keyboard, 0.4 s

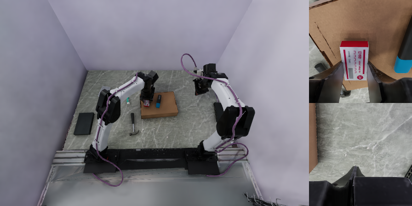R 298 694 500, -11 89 45, 97 1 23, 0. L -35 768 476, 5 98 21, 99 -2 -17, 37. Camera 855, 2 86 52, 100 -2 0

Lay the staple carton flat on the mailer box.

L> f1 x6
